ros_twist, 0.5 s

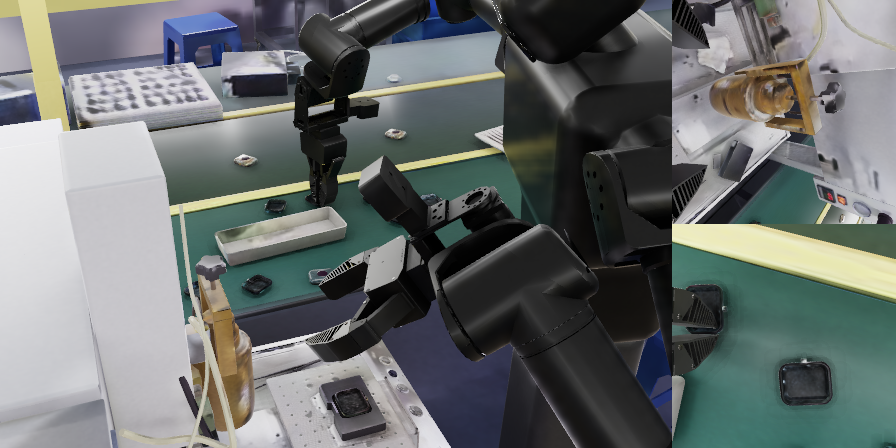R 337 -448 18, 1 0 -100, -59 81 0, 6. L 363 219 231, 80 -15 -58, -17 -99 1, 94. Camera 353 897 765, -3 -86 -51, -100 3 0

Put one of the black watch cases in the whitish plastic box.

right_twist: {linear: {x: -0.002, y: 0.071, z: 0.092}, angular: {x: 0.00, y: 0.00, z: -0.15}}
right_gripper: {position: 0.000}
left_twist: {linear: {x: 0.000, y: 0.000, z: 0.000}, angular: {x: 0.00, y: 0.00, z: 0.00}}
left_gripper: {position: 0.094}
